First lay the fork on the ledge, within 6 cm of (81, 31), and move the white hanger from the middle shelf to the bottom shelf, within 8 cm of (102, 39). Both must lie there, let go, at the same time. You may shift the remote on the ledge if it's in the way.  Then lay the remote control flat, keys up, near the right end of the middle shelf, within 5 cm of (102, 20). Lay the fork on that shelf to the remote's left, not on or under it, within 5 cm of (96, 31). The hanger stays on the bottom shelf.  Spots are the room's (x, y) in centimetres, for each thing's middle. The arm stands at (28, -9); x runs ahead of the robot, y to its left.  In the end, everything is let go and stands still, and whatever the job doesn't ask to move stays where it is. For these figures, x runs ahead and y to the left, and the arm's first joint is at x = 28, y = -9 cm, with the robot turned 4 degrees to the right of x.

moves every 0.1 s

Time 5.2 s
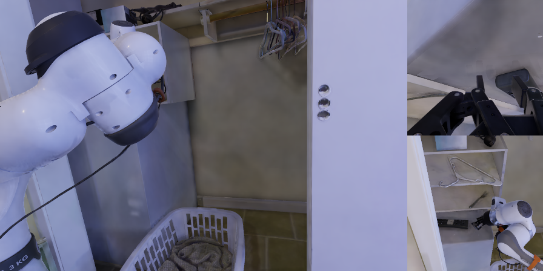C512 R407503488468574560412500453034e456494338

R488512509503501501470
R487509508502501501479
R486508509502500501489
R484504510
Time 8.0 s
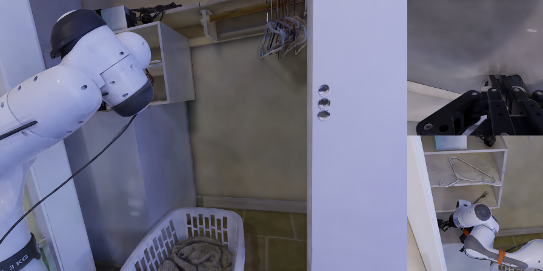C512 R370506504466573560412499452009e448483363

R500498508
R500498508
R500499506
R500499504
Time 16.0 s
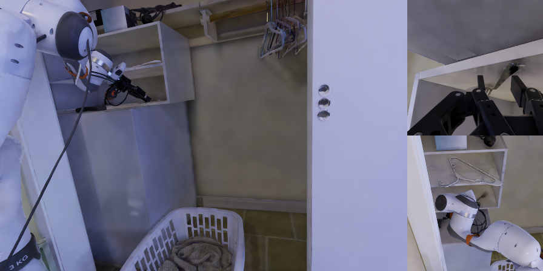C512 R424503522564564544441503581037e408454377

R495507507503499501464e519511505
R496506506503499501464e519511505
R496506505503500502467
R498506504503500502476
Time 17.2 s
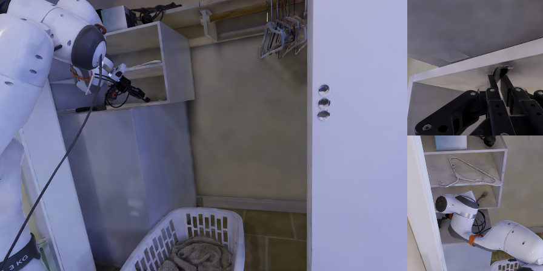C512 R423503524563563546441500581012e414458378

R488479493
R486469490
R489472491
R494478493
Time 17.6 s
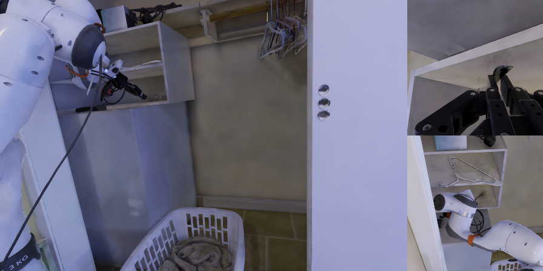C512 R419499523562563547441498581012e415457377

R498485494
R500489495498500498490
R500489495498500498490e493495497
R499489496e493495497
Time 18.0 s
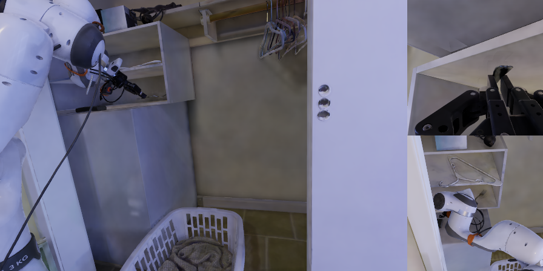C512 R419497522562564546441498581012e414457377

R499491497
R499495498
R500498499
hold
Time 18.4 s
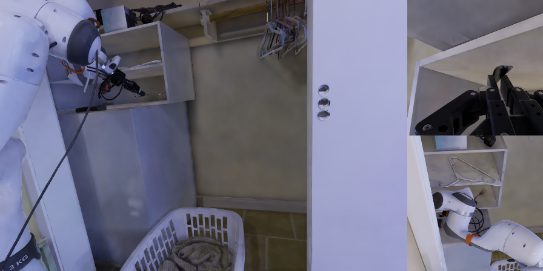C512 R419495521563563546441500581012e412456376

R502502500
R502503501
R501503501
R500503501
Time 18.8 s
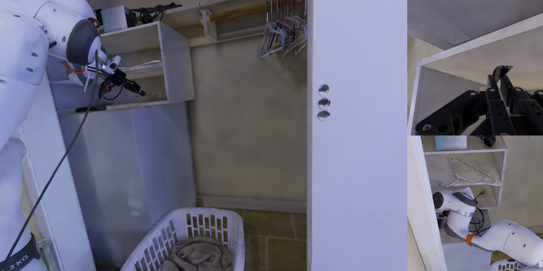C512 R419495521563563546441500581012e412456376

R499503501
R499503501
R499503501
R499502501
R499502501
R499501502
R499501502
hold
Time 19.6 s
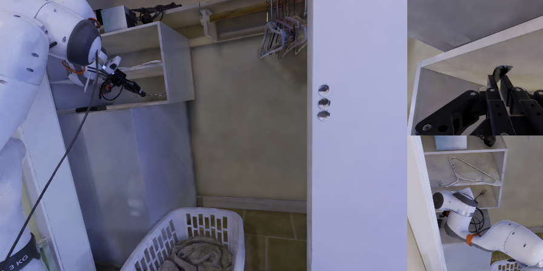C512 R419496521563563545441500581011e413456376

hold
R499499502
R499499502
R499499502
R495500497500495500490
R491500493500491500490
R486502484500484500490
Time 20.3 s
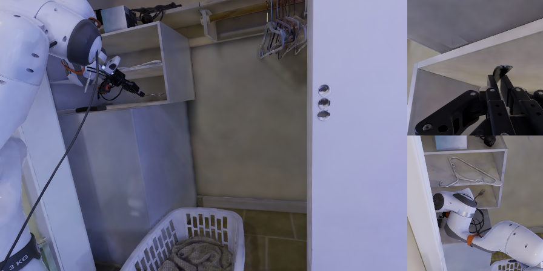C512 R417496520560564549437500578011e414456374

R485503477500479499490
R484505473500475499490
R483506471500474499490
R480507471501473499490
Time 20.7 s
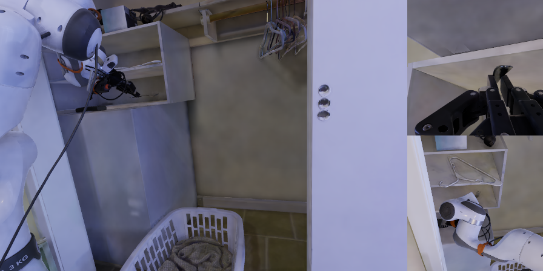C512 R412496514548563560422501562011e421456362

R478506471501472500490
R477506471501471500490
R477504471501471501490
R478503471501471501490
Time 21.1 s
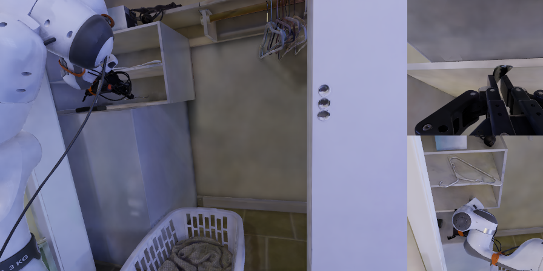C512 R406497507531564571408501539011e432461351

R478502472501471501490
R479502473501471500490
R479502474501471500490
R478503473501471501490
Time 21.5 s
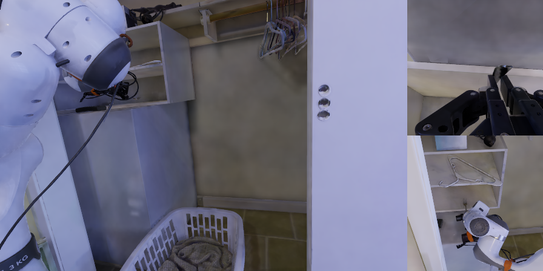C512 R401498501511563577401501513011e442472345

R477503473500471501490
R477502472500471502490
R478501473500471502490
R478502474501472502490
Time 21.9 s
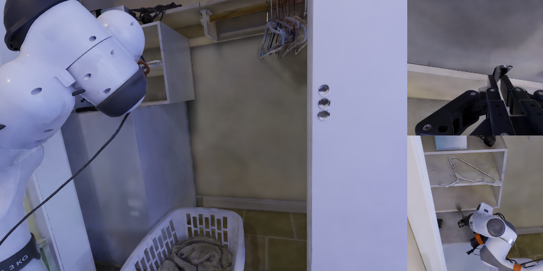C512 R396499496490564576401501486011e450483341

R478504476501472502490
R480510482501478502490
R484514489501484501490
R486516495501489501490
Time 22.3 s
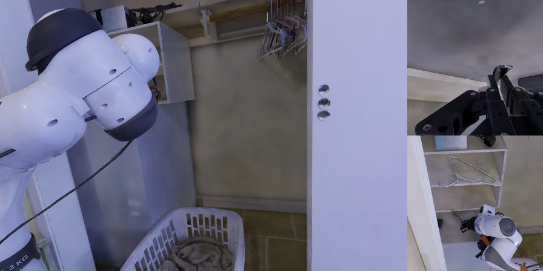C512 R393501491475564573406501467011e455493340

R486513497500492501490
R488510500500494501490
R490508502501496501490
R491508503501497501490
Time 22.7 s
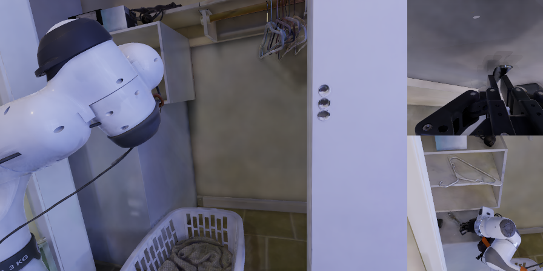C512 R391504491472564572407500463011e456496341

R493508503
R494508503
R495506503
R496503502
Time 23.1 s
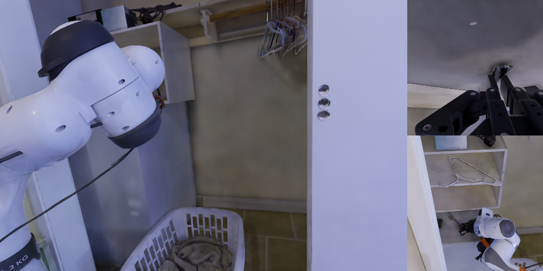C512 R390506492470564571407499462011e456496342

R496503501
R497503501
R497503501
R497503501
R497503500
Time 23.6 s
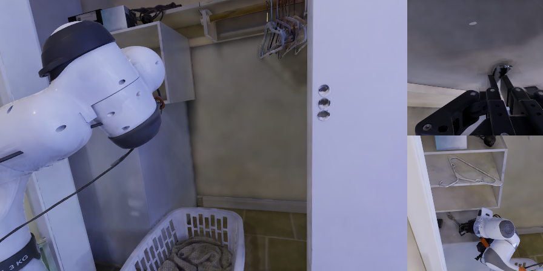C512 R389506493470563572408499462011e456496342

R497502500
R498502499
hold
hold
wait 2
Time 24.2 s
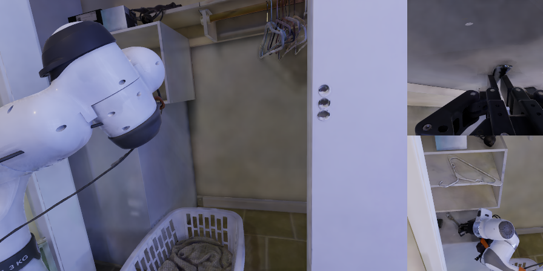C512 R389507493470563572408500461011e456496342

R501501500499500500517
R501500500499500500517
R503492494499500500517
R506482488500500500508
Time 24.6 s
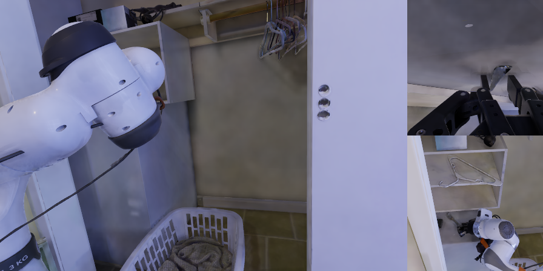C512 R389507492470563572408500461029e456496342

R512468489499504500500
R519457490498508500500
R527446499496512500500
R532440509496515500500
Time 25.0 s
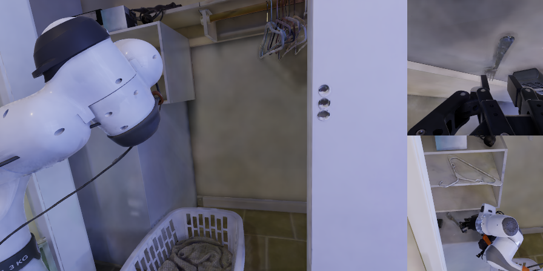C512 R393495491473562574406500466029e456494340

R533436517495515499500
R530434523495515499500
R527432526495514499500
R526430527495513500500
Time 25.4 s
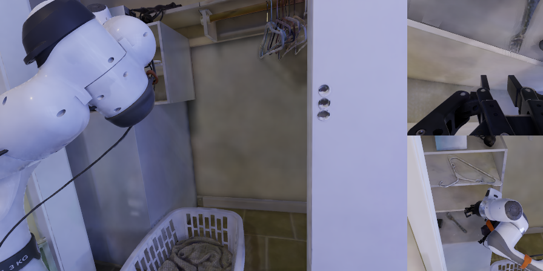C512 R403479497483563576403501477029e452486344

R527430528495514500500
R528430528496516500500
R530433531496519500500
R530435532495521501500
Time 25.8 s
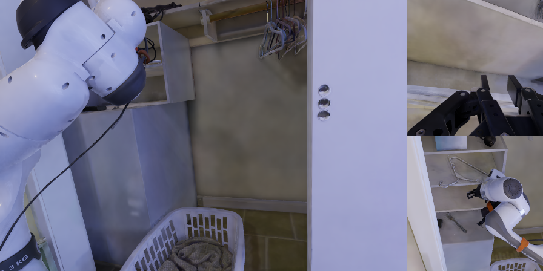C512 R413462505493564577400501490029e446477353

R529443533495523501500
R527449533496523501500
R517461523497518501500
R509471512497512501500e466471516
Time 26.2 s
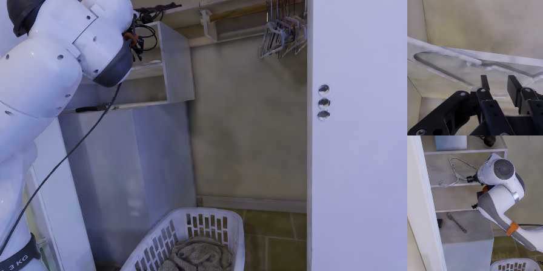C512 R420452514505565576400501506029e437468361

R504479502497508501500e475479506
R502485497498506501500
R500488496498504501500
R499491496498504502500
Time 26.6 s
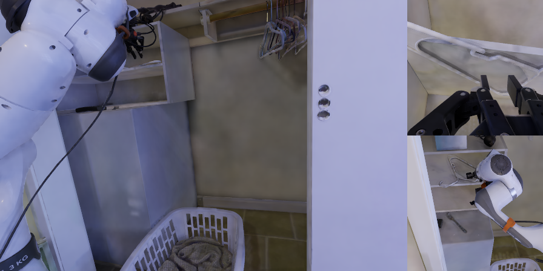C512 R421449516508566575401501510029e433464363

R499492496498503501500
R499494497
R499497499
hold
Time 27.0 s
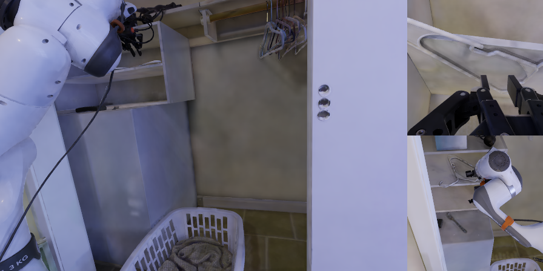C512 R421447515510567573401501513029e431462363

R500502500
R501503500
R500502500
hold
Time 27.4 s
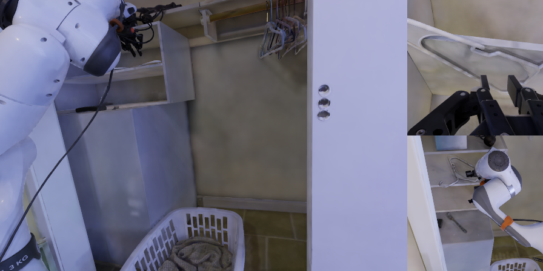C512 R421447515511567573401501514029e430462363

hold
hold
R499506510501499501488
R499511520501499501488
R499518527501499501485
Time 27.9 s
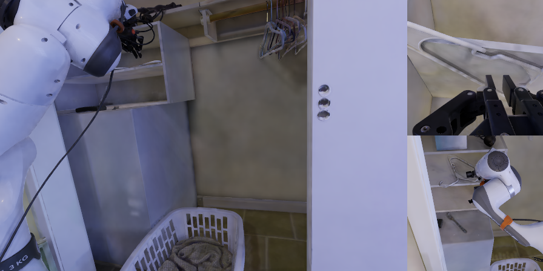C512 R422449516511568572401501514016e430462364

R498520532502499501494
R499518528502499500495
R500516522
R501510515503499500500
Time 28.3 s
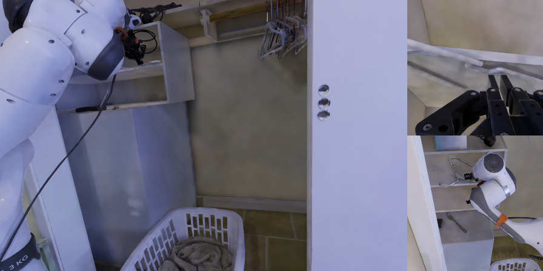C512 R421457522509570571401500513011e430464368

R501506511504500500500
R500504509504500499500
R498504508504500499500
R494503506504499499500
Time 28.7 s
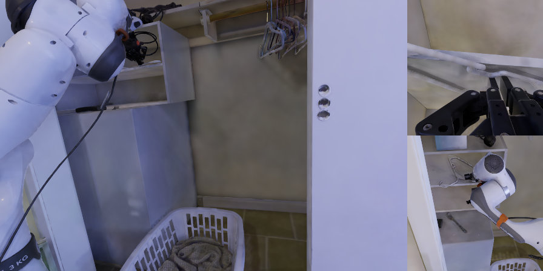C512 R422458523509569571401499513011e430464369

R491503505503499499500
R486503502503499499500
R481504500503499498500
R474504497503500498500
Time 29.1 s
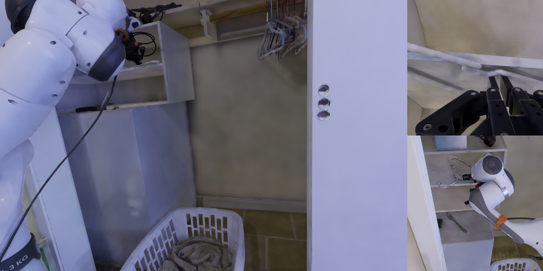C512 R418458523508569572401499513011e430464368

R470504494503500498500
R471504492502500498500
R475504491502501497500
R481504491502501497500
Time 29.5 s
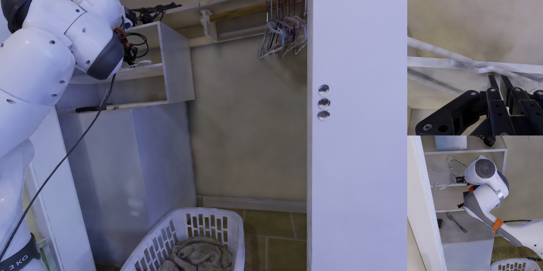C512 R409458522507568573401498512011e430463367

R485504492502501497500
R487504493501501497500
R488504493501501497500
R491501496501502497500
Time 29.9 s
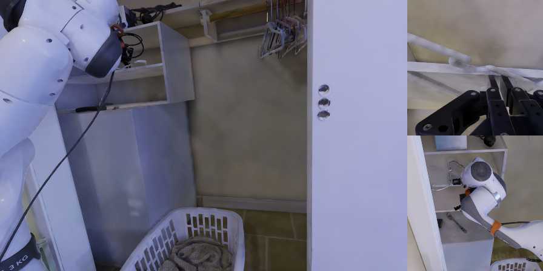C512 R405458520507568573401498511011e429462366

R494497498501502497500
R498486501502502497500
R500476503502501497500
R510469500502499498500
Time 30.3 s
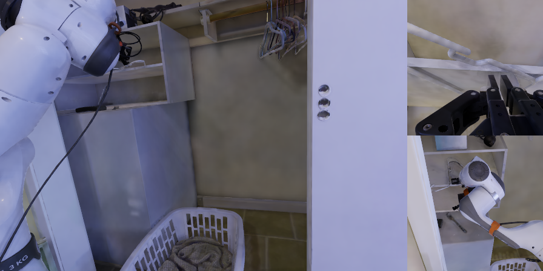C512 R404455520508567574401498512011e428462366

R518467495502496498500
R529476487501491498512
R536485481501488498512
R531494482501489499509
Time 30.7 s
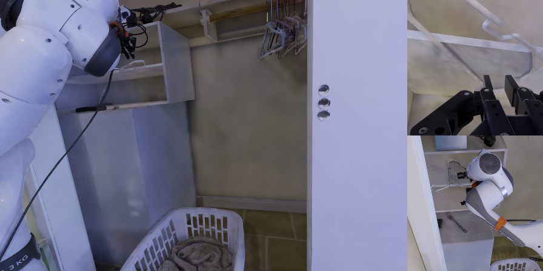C512 R413448518506566575400500508022e430463365

R531499480502488500507
R526501480502487500507
R522502480502487500505
R514502483502490500500
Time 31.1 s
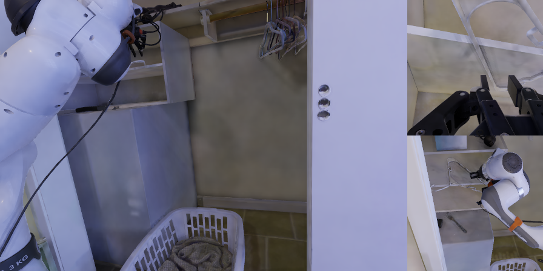C512 R423447513499565576400499499029e436467361

R510501485502491499507
R507501486501492499507
R506501487501492499505
R507500487501493499500
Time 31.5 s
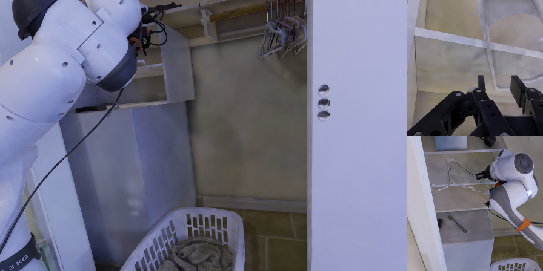C512 R426448511494564576400499494036e440471360

R507500488501494499500
R506500489501494499500
R505500489501494498500
R505500489501494498500
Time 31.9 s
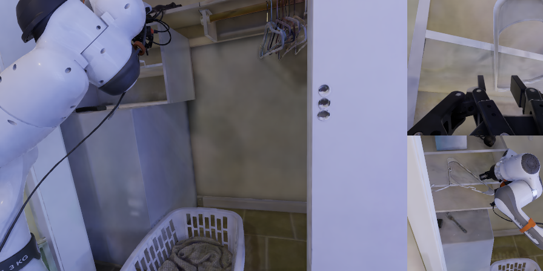C512 R430448509491564576401499490036e442473359

R504499490501495498500
R502499492501496499500
R500499493501497499500
R499499494501497499500
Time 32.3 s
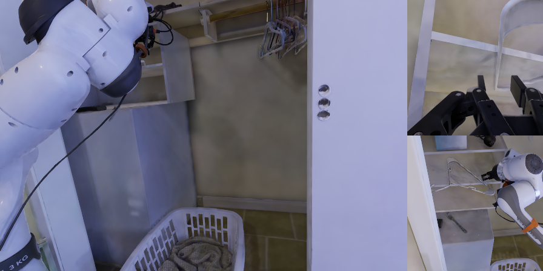C512 R431448508490564577401498488036e443474358

R498499494501497498500
R498499494501497498500
R499500495
R499501496
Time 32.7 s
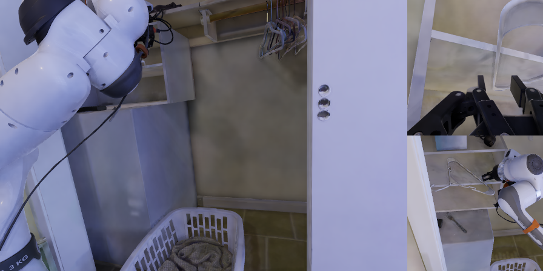C512 R430447507489563577401500486036e443474357

R500502498
hold
hold
hold
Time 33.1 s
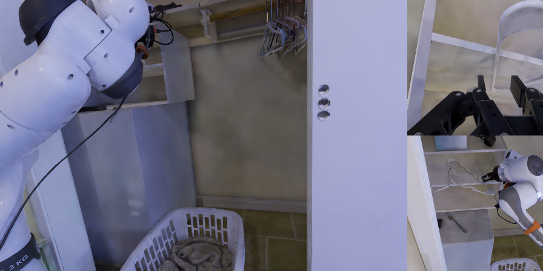C512 R430448507489563577401500485036e444475357

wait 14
R496504510500499500500
R493509519500497500500
R490515526500496500500
R490520531500496500500
R493520528501497500500
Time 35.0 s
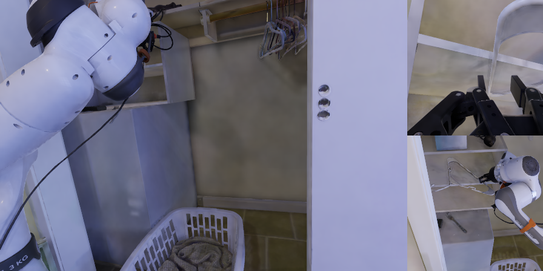C512 R427453512486564576402500483036e444475360

R496519523
R500515516
R502511511
R502510508
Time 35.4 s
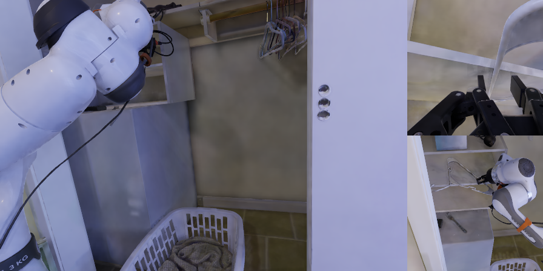C512 R427457516485564575402499482036e444476363

R500510507
R499509506502499499464
R499507505501499499464
R500506505501499499467
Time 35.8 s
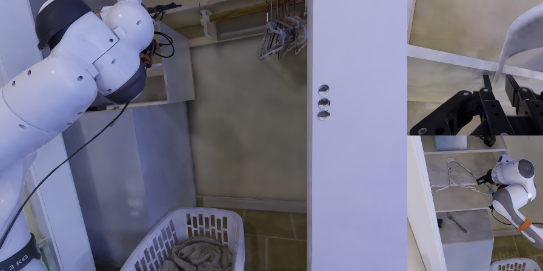C512 R427458516485564576402499481019e444477363

R500506504501499499477
R500506504501500499486
R500506504501500499495
R499506504
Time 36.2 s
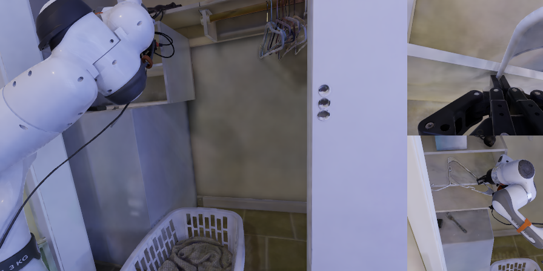C512 R427458517485563576402500481005e444477363

R499506503
R500498499
R500490495
R501479491
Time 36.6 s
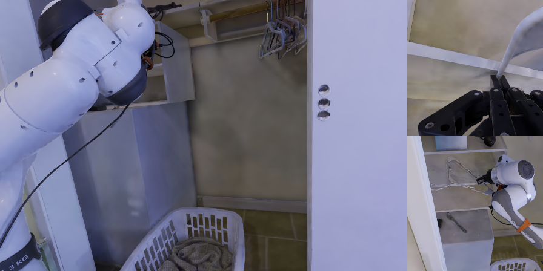C512 R427457517485562577402500481005e444478363

R502469487
R503472488
R502480491
R500489495
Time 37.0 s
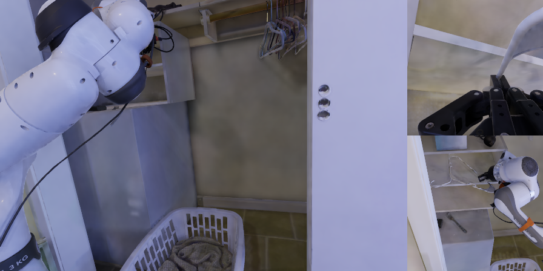C512 R428452515485561578402500481005e444477363

R499493496
R499493497
R499493497
R499493497
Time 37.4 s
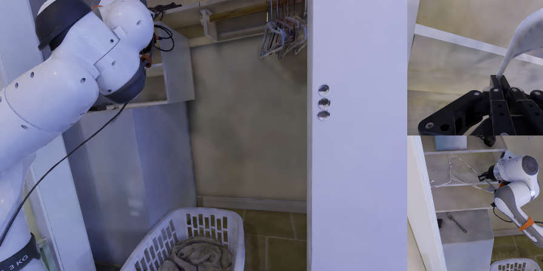C512 R428451514485562577402500481005e444477363

R499494497
R499497498
hold
hold
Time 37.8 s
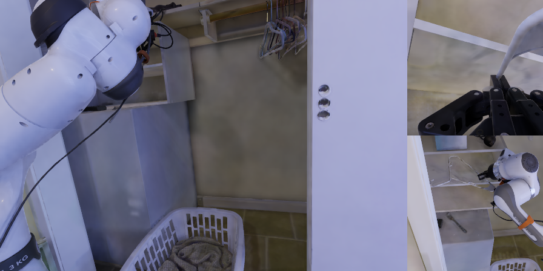C512 R427449514486563576402500481005e442475363

R501502500
R502503500
R502502500
R501502500
R501502500
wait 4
R494500487
R488499475
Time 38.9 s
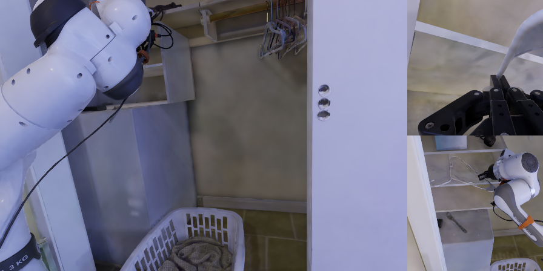C512 R427450513486563576402500481005e443475362

R482499462
R478499453
R476501449
R482503462
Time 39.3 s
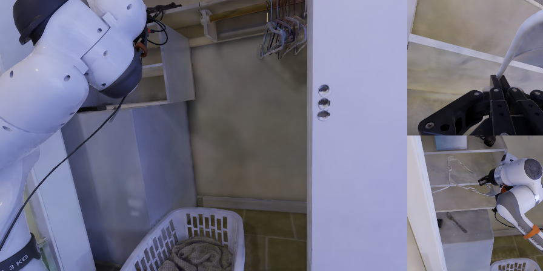C512 R423448502486563576402501481005e444475353

R481505462
R479505460
R476504454
R481502462
